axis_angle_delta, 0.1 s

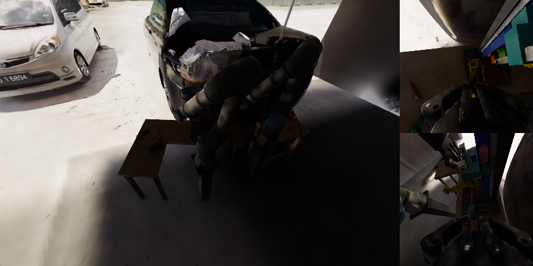R 338 -10 701, -2 63 -78, 87 -37 -32, 16. L 388 224 664, 24 -14 -96, -49 -87 1, 9. Camera -509 482 1448, 66 -24 -71, -35 -94 0

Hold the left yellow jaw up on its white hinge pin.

right position: 0.0 0.0 0.0; rotation: -0.92 0.39 0.04 0.1; gripper: 0.0
left position: -1.4 -1.1 0.1; rotation: 0.12 0.33 -0.94 1.4; gripper: 0.0
